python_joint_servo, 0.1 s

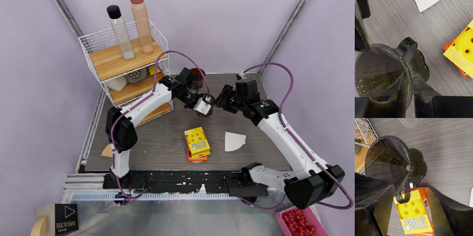R joints 19 67 64 -37 1 36, 310 -173 242, 73 24 -65, -9 -90 -43, 50. L joints -42 115 109 -53 41 82, 307 -91 207, -16 -74 -65, -74 53 -42, 7. Camera -112 15 855, 49 2 -87, -1 -100 -3
right.servo_j([0.338, 1.175, 1.119, -0.646, 0.018, 0.622])
right.gripper.move(0.050)
left.servo_j([-0.739, 2.007, 1.894, -0.923, 0.714, 1.427])
left.gripper.move(0.007)

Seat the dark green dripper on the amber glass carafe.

left.gripper.move(0.000)
